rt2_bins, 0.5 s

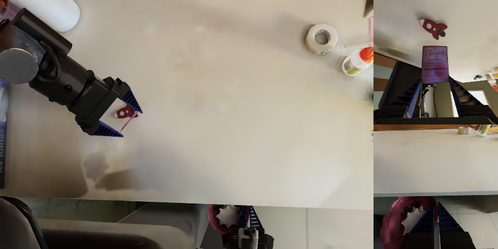R 26 -242 -48, 85 1 -53, 1 -100 0, 11. L 235 34 115, -36 -45 -82, 77 -63 1, 70. Camera 176 -210 842, 7 15 -99, 1 -99 -15

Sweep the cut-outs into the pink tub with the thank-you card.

0 128 128 128 128 128 128 255 152 155 121 120 134 119 182
